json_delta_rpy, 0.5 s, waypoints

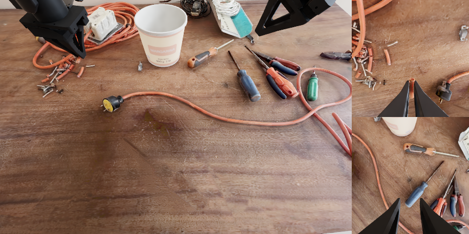R 502 -139 179, 28 32 -91, 75 -67 0, 29. L 538 252 92, 6 -2 -100, -21 -98 1, 7. Base. Camera 219 26 340, 50 -1 -87, 0 -100 0

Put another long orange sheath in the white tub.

{"right": {"position": {"x": 0.0, "y": -0.1, "z": 0.0}, "grip": 0.30}, "left": {"position": {"x": 87.5, "y": -156.8, "z": 74.4}, "rotation": {"roll": -1.0, "pitch": -9.4, "yaw": -6.3}, "grip": 0.00}}
